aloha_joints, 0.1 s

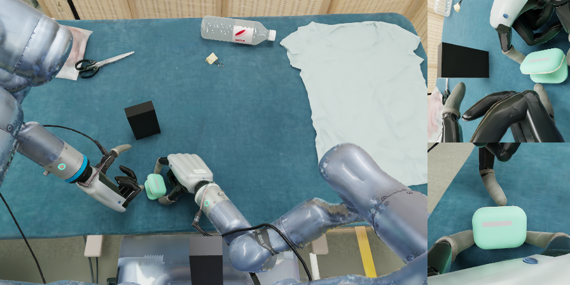R joints 61 -129 5 -76 -38 72 -20, 278 115 12, -19 77 -62, 97 25 2, 52, tips -4 91 127, -13 136 145, -27 84 109, -35 83 78, -49 86 64. L joints -100 -90 70 -91 99 70 112, 301 168 72, 76 -17 -62, -65 -22 -73, 92, tips 29 70 138, 40 149 145, 49 71 98, 49 79 70, 60 81 55. Camera 10 0 734, 47 -2 -88, -2 -100 1
[-1.737, -1.565, 1.221, -1.585, 1.731, 1.224, 1.956, 0.94, 0.029, 0.070, 0.138, 0.040, 0.149, 0.145, 0.049, 0.071, 0.098, 0.049, 0.079, 0.070, 0.060, 0.081, 0.055, 1.070, -2.256, 0.095, -1.323, -0.665, 1.262, -0.343, 0.52, -0.004, 0.091, 0.127, -0.013, 0.136, 0.145, -0.027, 0.084, 0.109, -0.035, 0.083, 0.078, -0.049, 0.086, 0.064]

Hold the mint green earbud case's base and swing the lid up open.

[-1.765, -1.571, 1.212, -1.589, 1.724, 1.218, 1.932, 0.99, 0.029, 0.071, 0.137, 0.040, 0.149, 0.145, 0.049, 0.071, 0.098, 0.049, 0.079, 0.070, 0.060, 0.081, 0.055, 1.070, -2.256, 0.095, -1.323, -0.665, 1.262, -0.343, 0.02, -0.004, 0.090, 0.127, -0.013, 0.136, 0.145, -0.027, 0.084, 0.109, -0.035, 0.083, 0.078, -0.049, 0.086, 0.064]
